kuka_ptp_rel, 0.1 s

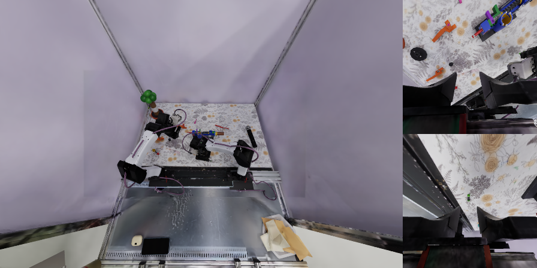R joints 64 102 73 -62 -1 -13, 128 -53 64, 0 0 -100, 98 -21 0, 48. L joints -18 72 71 -56 10 14, 270 201 203, 47 -33 -82, -57 -82 1, 60. Camera -175 -4 972, 50 0 -87, 1 -100 0

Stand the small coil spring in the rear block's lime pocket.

R: PTP_REL {A1 0.08, A2 0.72, A3 -0.80, A4 1.39, A5 0.13, A6 0.25}
R: GRIP(31.7)
L: GRIP(60.1)
